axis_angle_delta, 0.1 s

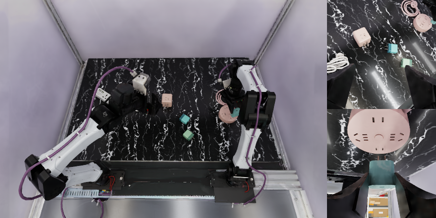R 331 -349 96, -20 -7 -98, 35 -94 -1, 42. L 275 65 267, 68 -59 -43, -56 -80 21, 86. Camera -161 1 955, 50 2 -87, 1 -100 -2

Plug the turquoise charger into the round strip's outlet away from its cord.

right position: -0.1 0.2 -1.0; rotation: -1.00 0.07 0.05 0.5; gripper: 2.6
left position: 0.0 0.0 0.0
